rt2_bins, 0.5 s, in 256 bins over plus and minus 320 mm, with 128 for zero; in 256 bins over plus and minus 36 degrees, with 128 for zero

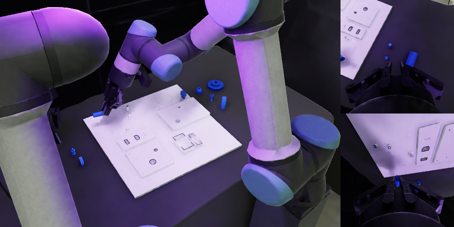R 551 18 88, 15 45 -88, -95 33 1, 13. L 546 214 67, -37 -9 -92, -28 96 2, 26. Camera -272 427 835, 59 -48 -65, -63 -77 0

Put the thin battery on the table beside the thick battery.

0 128 128 128 128 128 128 255 134 105 132 120 133 220 175
